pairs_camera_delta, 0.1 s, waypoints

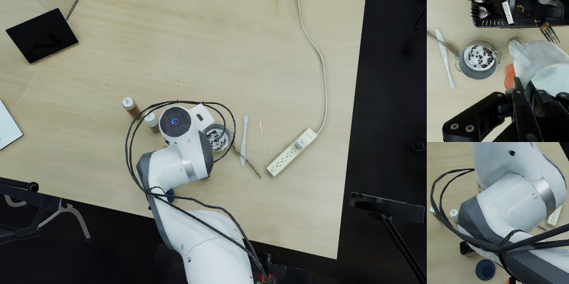R -83 -12 1018, 1 10 100, -99 -17 2, 9. Camera 1284, 0 -26 -97

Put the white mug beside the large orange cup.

position x=-8 y=-36 z=+18 rotation rx=+0.6 ry=+2.2 rz=+2.6 grip=-9
